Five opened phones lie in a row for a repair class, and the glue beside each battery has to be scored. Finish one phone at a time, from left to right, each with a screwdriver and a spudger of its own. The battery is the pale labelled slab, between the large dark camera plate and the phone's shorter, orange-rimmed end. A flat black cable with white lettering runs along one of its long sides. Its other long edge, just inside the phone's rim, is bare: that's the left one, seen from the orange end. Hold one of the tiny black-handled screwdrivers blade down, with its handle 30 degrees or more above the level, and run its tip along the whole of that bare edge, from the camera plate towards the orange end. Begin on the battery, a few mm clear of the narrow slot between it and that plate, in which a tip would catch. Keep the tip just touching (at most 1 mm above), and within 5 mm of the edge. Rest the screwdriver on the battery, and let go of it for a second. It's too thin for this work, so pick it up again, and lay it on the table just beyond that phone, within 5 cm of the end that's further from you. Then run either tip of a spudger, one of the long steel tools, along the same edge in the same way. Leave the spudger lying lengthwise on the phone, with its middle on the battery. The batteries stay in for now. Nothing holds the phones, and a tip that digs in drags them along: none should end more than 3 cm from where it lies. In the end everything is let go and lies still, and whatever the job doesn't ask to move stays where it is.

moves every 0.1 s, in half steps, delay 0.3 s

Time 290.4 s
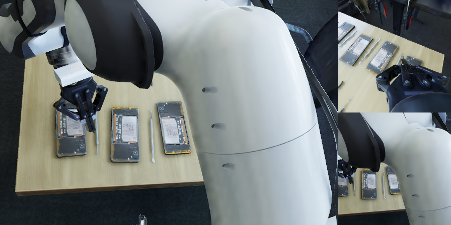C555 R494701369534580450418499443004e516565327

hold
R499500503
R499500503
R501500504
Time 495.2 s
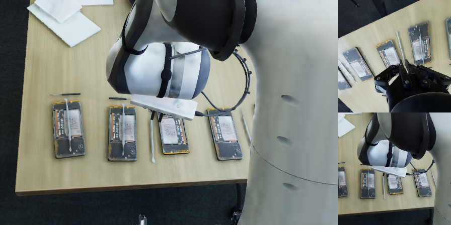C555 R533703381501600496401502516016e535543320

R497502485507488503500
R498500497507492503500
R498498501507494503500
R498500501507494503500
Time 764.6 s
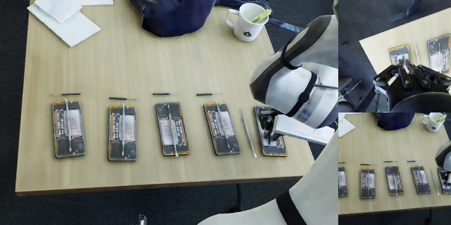C555 R612709381500600500401500517020e583551324

R499502498
hold
R500502500500500500500
R501504502
hold
R501504502
R501504502
R500504500
R500506500
R500506500
R500508500
R500508500
R500510500
R500510500
R500512500
R500500500
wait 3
R500500500500500500480
R500500500500500500480
R500500500500500500483
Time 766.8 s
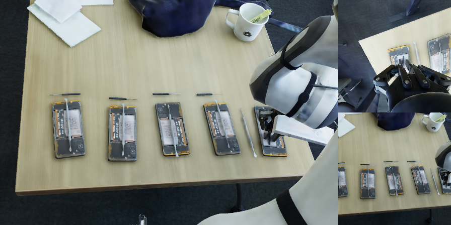C555 R612710381500600499401500517020e583551324

R500500500500500500494
hold
hold
hold
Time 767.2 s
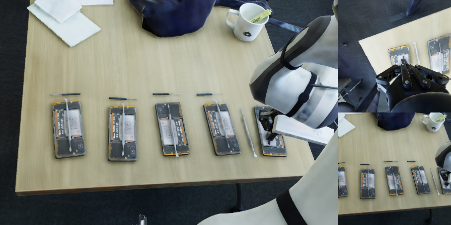C555 R612710381500600500401500517005e583551324

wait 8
R498484508
R498470516
R495458539500528500496
R492450560498556501496
R487452571497584499496
R487460574497598499496
R488474573496606498496
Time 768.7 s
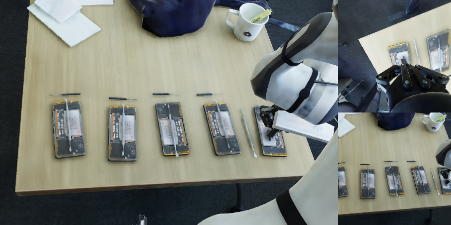C555 R612708385499600500403499523005e582551324

R492486570496610498496
R497500572495612496496
R502510571495612496496
R502524578495608496496
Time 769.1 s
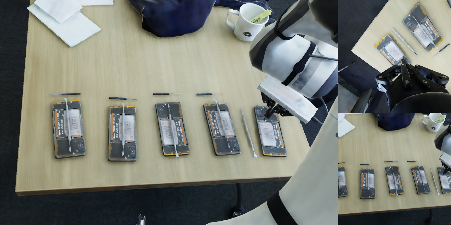C555 R609702396498600501425498566005e575551327

R501534584495604496496
R504544572497572495496
R507552558497542495496
R509542535497520495496
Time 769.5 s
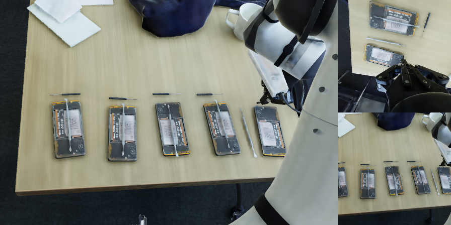C555 R607702406497600501471498596005e569556332

R512526518498512497496
R512510511498508497496
R510500508498506497496
R508496504498506497496
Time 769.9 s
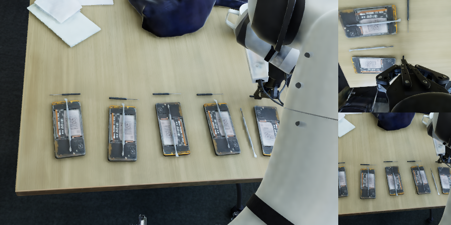C555 R607709414498600501492499600005e567564337

R507498503498506497496
R506500501
hold
R502504499
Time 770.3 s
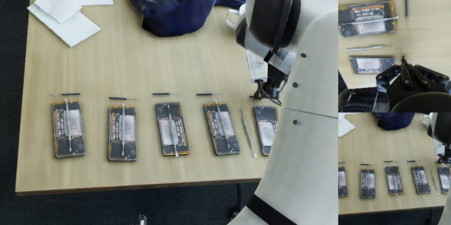C555 R607710415498600501494499600005e567566338

hold
R500504500
hold
R503504501
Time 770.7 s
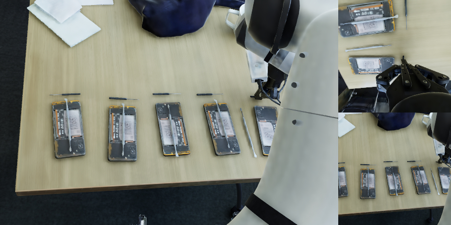C555 R608710415499600500495499600005e567567338

R503502501
hold
hold
hold
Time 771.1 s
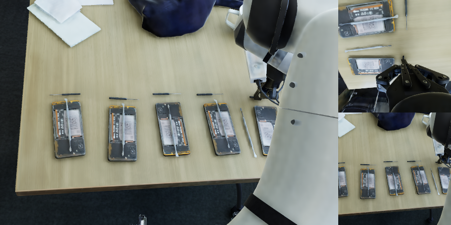C555 R608711415499600500495500600005e566567339

hold
R500500500500500500514
R500500500498500501512
R502500499498500501511
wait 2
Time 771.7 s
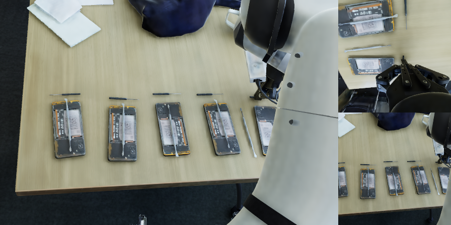C555 R608711415500600500496500600010e566567339

hold
hold
R498482497
R497464492
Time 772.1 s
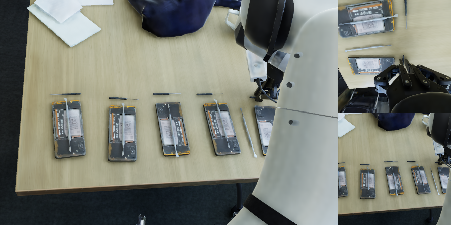C555 R608711415499600499496501600016e566567339

R488446472500472500508
R479430451500444500508
R472432432500414500506
R469440425501398502500
R466452424502388503500
R467462426504384502500
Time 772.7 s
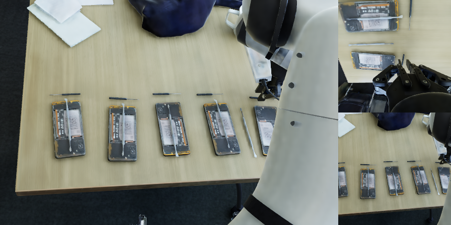C555 R608707413500600499481501598025e566564337

R470470426506380501500
R469474429507380503500
R469478432507380503500
R468480435507380503500
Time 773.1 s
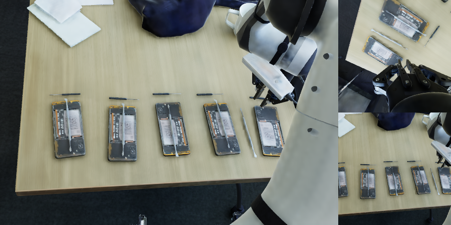C555 R605703404500600497433502575025e568555332

R467488433508382502500
R464496428508386502500
R468508437508418502500
R470516448507450500500
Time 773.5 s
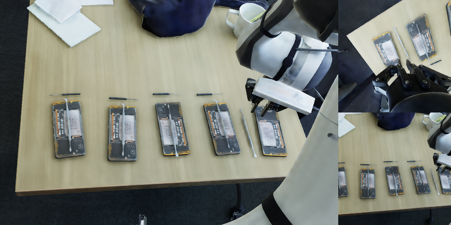C555 R602703395500600496403501525025e573550327

R476508471507472500500
R481500489509484499500
R486494500509488499500
R488492503509490499500
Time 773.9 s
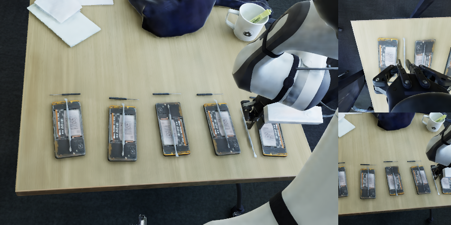C555 R599707386500600496401499489025e576549325

R489494505509490499500
R489494505507490500500
R488496503507490500500
R488496503507490500500
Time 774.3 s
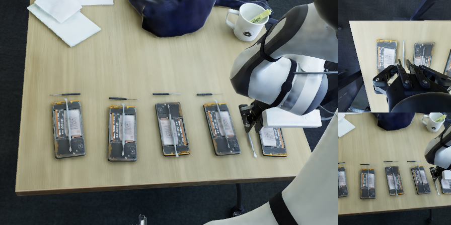C555 R598707384500600496401499487025e576549325

R489498502507490500500
R491498504507492500500
R491498504507492500500
R491496504509492499500
R490496507509492499500
R490494507509492499500
R489496502506492501500
R494494499504494502500
R499494498
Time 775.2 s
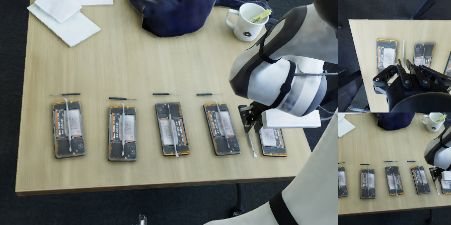C555 R598708385500600497401500485025e576549325

R502492499
R502492499
R497492499
R497494499
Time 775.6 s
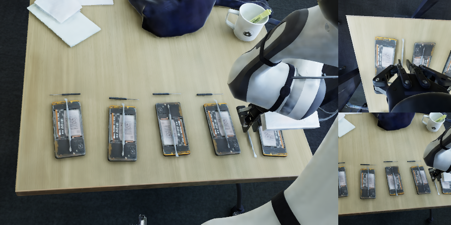C555 R597708385499600499402499482025e578549325

R499496498
hold
hold
hold
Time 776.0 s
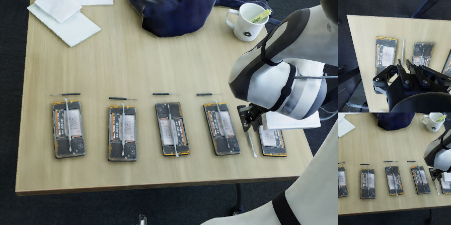C555 R597707385499600500402499482025e578548324

hold
R501506497
R501512497
R501514497
R502520499
R501524502
R502526503
R502526503
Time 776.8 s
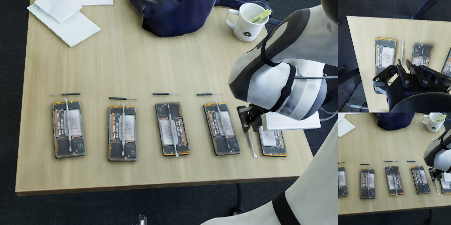C555 R597707384499600500402499482025e578548324

R503524505
R506522508
R505520511
R505520511
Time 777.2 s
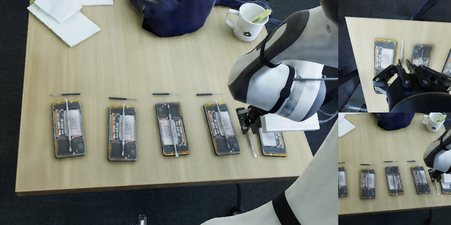C555 R596708384499600499402499482025e578549324

R505522511
R505522511
R505522511
R506518513
R506516513
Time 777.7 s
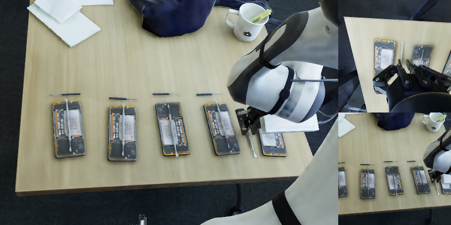C555 R596709383499600499402499482025e578549325

R506516513
R507516510
R507516510
R507516510
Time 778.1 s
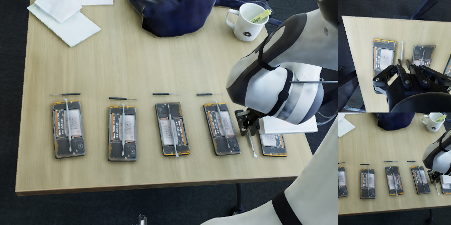C555 R596710383499600499402499482025e578550325

R507516510
R507516510
R507516510
R507514510
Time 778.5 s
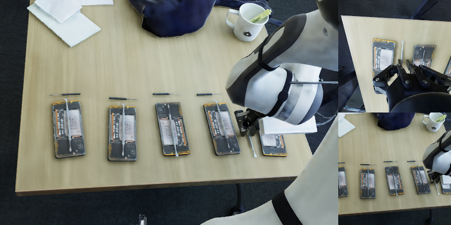C555 R596711383499600499402499482025e578551326

R506512508
R504514507
R504514507
R505516504
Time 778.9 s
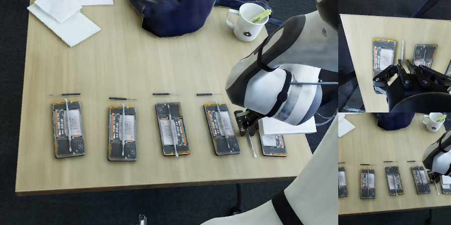C555 R596712384499600499402499482025e578551326

R504516502
R504518502
R504518502
R504520502
R500500500
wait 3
R500500500500500500476
R500500500500500500476
R500500500500500500479
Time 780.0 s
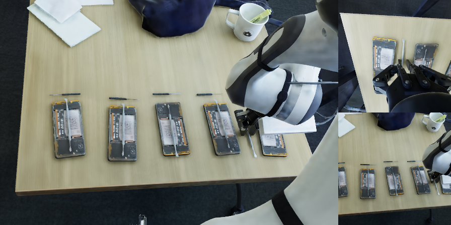C555 R597712384499600500402499482025e579551326

R499500498500500500490
hold
hold
hold
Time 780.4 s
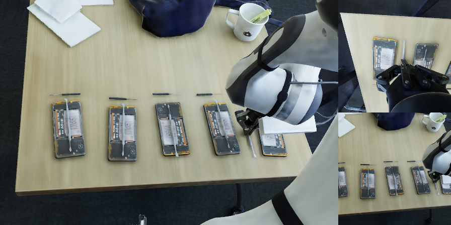C555 R597712385499600500402499482005e578551326

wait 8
R500484500
R501468502
R505440504484506498496
R509412506469510497496
R511400509453516495496
R512398518445520493496
R514410517441524494496
R517426515439524495496
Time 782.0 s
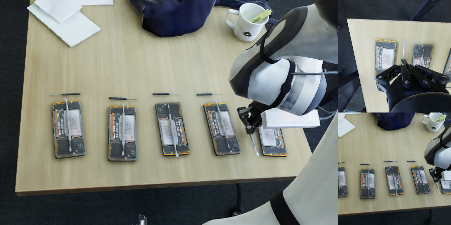C555 R597707384499600491401498485005e576549325

R520444516437524496496
R524460518437524496496
R526478524438528501496
R525488527439532502496
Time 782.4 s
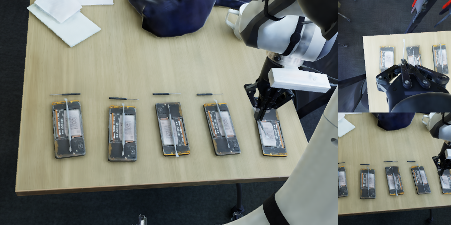C555 R598692385498593464400496496005e572549326

R522514526457528504496
R516536523474522505496
R509538503489514505496
R502524484495510503496
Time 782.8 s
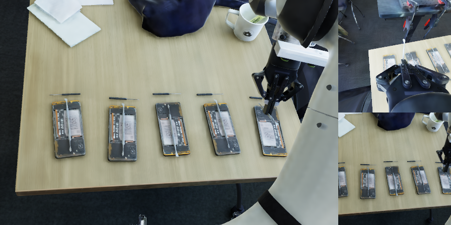C555 R601687385492579439400498509005e573562334

R496504479498508501496
R492494484501506502496
R491490489503506501496
R490486492504506502496
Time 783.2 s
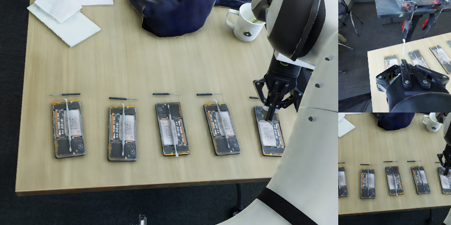C555 R604694384489574433401498514005e576573339

R489482495506506501496
R489482495506506501496
R489482495503506501496
R489482495503506501496
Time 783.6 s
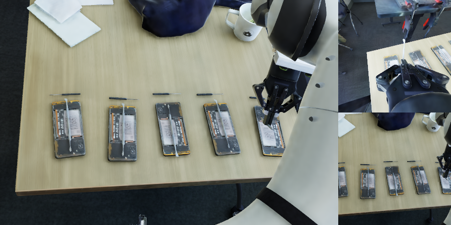C555 R604696382489574434401498515005e576573339

R489484495503506501496
R491486497503504501496
R491484497503504501496
R491484497503504501496
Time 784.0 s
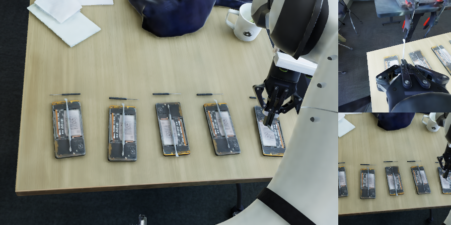C555 R604696382489575435401499515005e576571338

R491484497504504499496
R491484497504504499496
R489484495503504501496
R489484495
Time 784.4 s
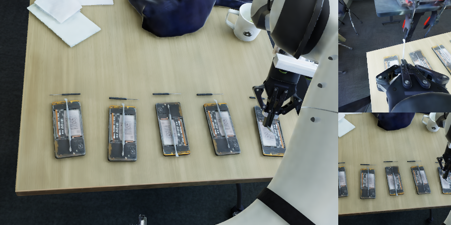C555 R604696381489575435401499515005e576571338

R491484497503504501496
R491484497504504499496
R491484497504504499496
R489484495504504499496
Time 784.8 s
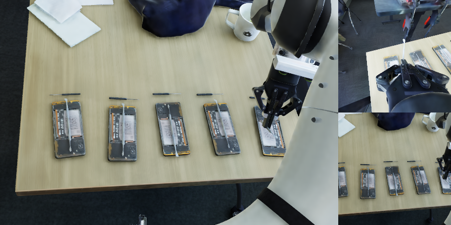C555 R604697381489576436401499515005e576570337

R489484495
R491486497
R491490497
R492492498
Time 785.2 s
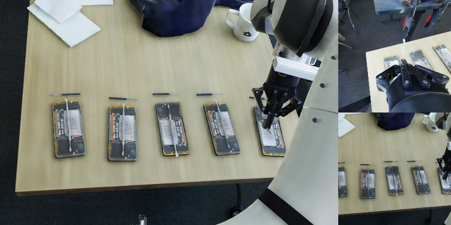C555 R604697380490577437401499515005e576569337

R492494498
R492494498
R492492498
R492492498
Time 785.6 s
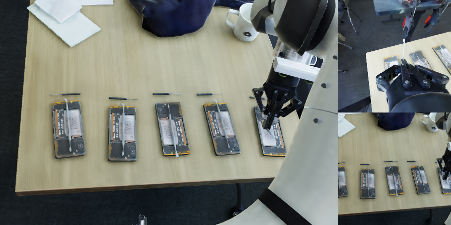C555 R604697380490577437401499515005e576567337

R493492497503504501496
R493492497
R493492497
R493490497
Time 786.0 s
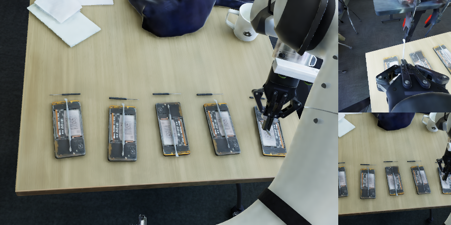C555 R604697379490577437401499515005e576567337

R492490498
R492492498
R493492497
R493494497
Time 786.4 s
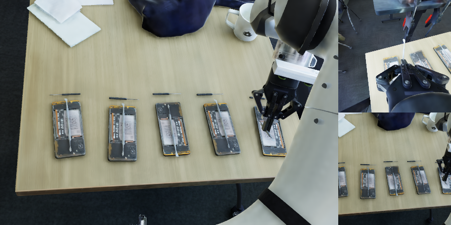C555 R604698379490577438401499515005e576567336

R496494498
R496496498
R496496498
R496496498502502499496
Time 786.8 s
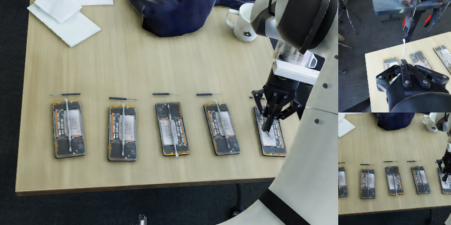C555 R603697378489578438401499516005e576566336

R496496498
R496496498
R496494498
R494494499
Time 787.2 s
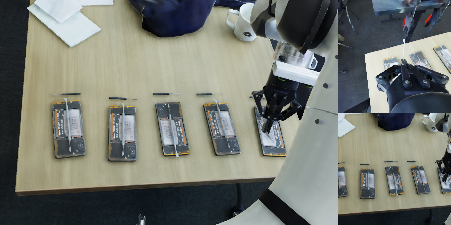C555 R603698378489578438401499516005e576566336

R496494501
R496494501
R496494501
R497496499
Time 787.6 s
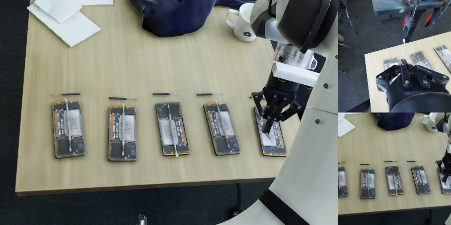C555 R603698377489578438401499516005e575565336

hold
hold
hold
hold
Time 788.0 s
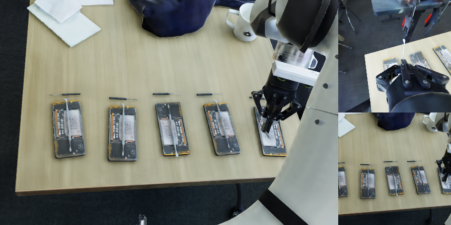C555 R603697377489578439401499517005e575565336

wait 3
R500502500503500501496
hold
R500502500
hold
R500500500
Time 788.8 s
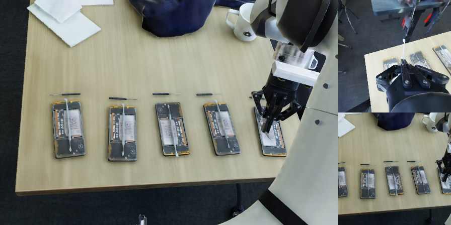C555 R603697377489578439401499517005e575564335

R500502500
R501502497
hold
R501502497502500499496
hold
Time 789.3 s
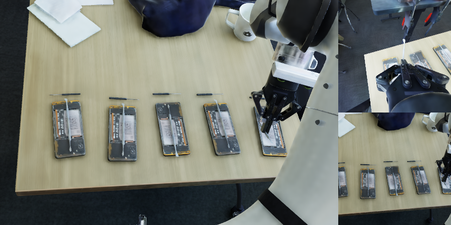C555 R603697377489579439401499517005e575564335

hold
R500502500
R500502500
R500504500
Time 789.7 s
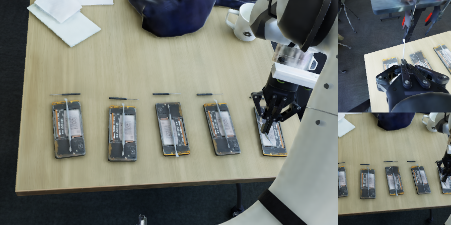C555 R603698377489579440401499517005e575564335

hold
R501504497
R501504497502500499496
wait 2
R500500500
hold
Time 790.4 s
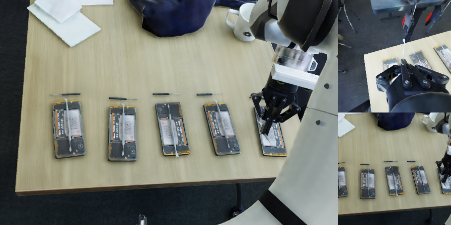C555 R603698377489580440401499517005e575564335

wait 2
R500500500
R501500497
hold
R499500496
R501500494
R501500494
R501498494
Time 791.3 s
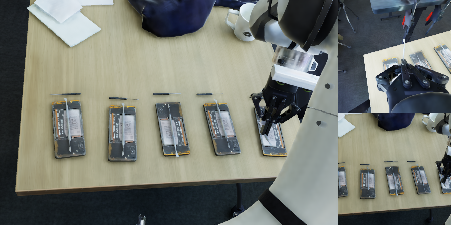C555 R603698377489580441401499517005e575563335

R501498494
R502500496
R502500496
R502500496
